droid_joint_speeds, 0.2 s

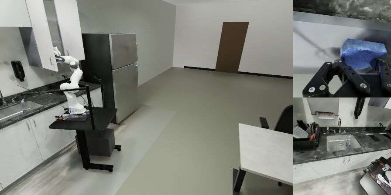R joints 80 -56 -75 -78 -56 111 0, 593 -452 492, 62 -13 -77, 22 97 2, 59. Camera -1179 1818 972, 10 -91 -39, -99 -11 0

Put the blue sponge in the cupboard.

[0.00, -0.01, 0.01, 0.00, 0.01, -0.02, -0.03, 0.79]
